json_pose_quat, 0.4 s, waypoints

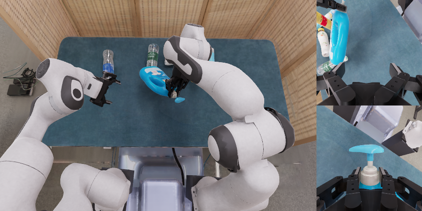R 436 -22 216, -57 15 -81, -42 79 44, 33. L 382 245 302, 15 -49 -86, -87 35 -35, 85. Camera 57 32 1156, 31 2 -95, 9 -100 1
{"right": {"position": [0.436, -0.022, 0.216], "rotation": [0.264, 0.277, -0.910, -0.162], "gripper": 0.033}, "left": {"position": [0.382, 0.245, 0.302], "rotation": [0.068, 0.508, -0.820, 0.254], "gripper": 0.085}}

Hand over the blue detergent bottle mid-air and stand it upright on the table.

{"right": {"position": [0.414, 0.034, 0.248], "rotation": [0.349, 0.122, -0.904, -0.216], "gripper": 0.000}, "left": {"position": [0.424, 0.223, 0.287], "rotation": [0.090, 0.438, -0.834, 0.324]}}
